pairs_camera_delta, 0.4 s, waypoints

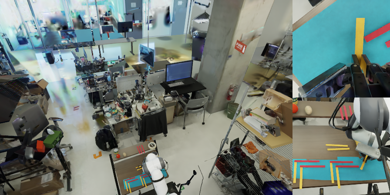R 107 952 2107, 3 84 54, -98 -8 18, 11. Camera 2040, 0 -82 -57

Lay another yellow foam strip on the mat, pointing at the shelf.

position x=+64 y=+17 z=-49 rotation rx=+1.4 ry=-22.7 rz=-13.5 grip=-11
